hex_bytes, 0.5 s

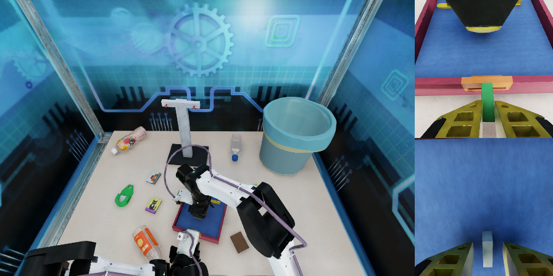R -33 765 337, 0 100 1, 27 -1 96, 24. L -65 769 223, 22 57 79, 96 1 -28, 10. Camera 807, -1 72 69, 100 1 0

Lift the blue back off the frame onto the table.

8017FE81980180A801C43800800800800800800FFF
